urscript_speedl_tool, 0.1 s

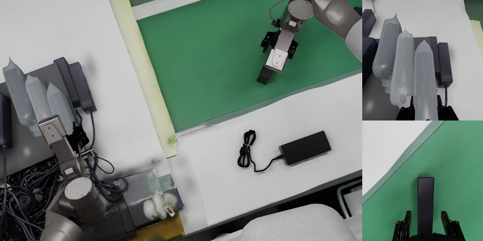R 268 1207 476, -7 99 -15, -90 0 43, 54. L -286 1109 232, -30 62 73, 92 0 38, 32. Camera 1255, 0 97 22, 100 0 0

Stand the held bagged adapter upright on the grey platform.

speedl(in_tool([-0.001, -0.002, 0.021, 0.02, 0.00, -0.02]), a=5) # right
rq_move(58) # right
speedl(in_tool([-0.007, 0.001, 0.005, 0.00, 0.00, 0.00]), a=5) # left
rq_move(255) # left
